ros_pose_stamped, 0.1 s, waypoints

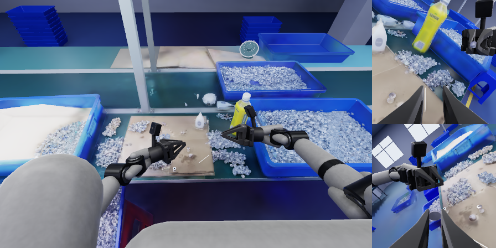R 520 -94 174, 0 100 -1, 82 -1 -57, 13. L 504 69 141, 52 -84 -14, -71 -51 49, 21. Base. Camera 65 60 691, 70 -1 -71, -1 -100 1
right_pose: {position: {x: 0.5198, y: -0.0943, z: 0.1745}, orientation: {x: -0.630, y: -0.330, z: -0.327, w: 0.623}}
right_gripper: {position: 0.0127}
left_pose: {position: {x: 0.5041, y: 0.0686, z: 0.1412}, orientation: {x: 0.732, y: -0.190, z: 0.471, w: 0.455}}
left_gripper: {position: 0.0206}
base: {forward: 0.0000, left: 0.0000, turn_left: 0.000}

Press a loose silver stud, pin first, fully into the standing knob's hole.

right_pose: {position: {x: 0.5212, y: -0.1101, z: 0.1726}, orientation: {x: -0.623, y: -0.330, z: -0.334, w: 0.626}}
right_gripper: {position: 0.0000}
left_pose: {position: {x: 0.4991, y: 0.0737, z: 0.1399}, orientation: {x: 0.748, y: -0.177, z: 0.479, w: 0.424}}
left_gripper: {position: 0.0218}
